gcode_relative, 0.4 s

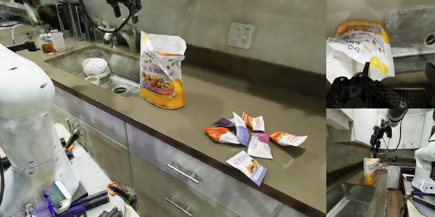R 422 188 328, 22 9 -97, -10 99 7, 89. Camera -18 -462 493, 56 59 -58, 73 -69 1

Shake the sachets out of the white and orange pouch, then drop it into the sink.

G91 G1 X20.5 Y-29.6 Z-2.6 A6.3 B-3.1 C3.9 S48.7
